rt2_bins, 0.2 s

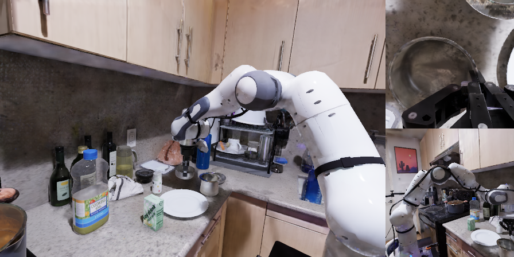R 652 -261 77, 5 -5 -100, -60 80 -8, 4. Camera 96 488 470, 57 -81 -16, -81 -58 7

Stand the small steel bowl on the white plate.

0 128 128 128 128 128 128 254
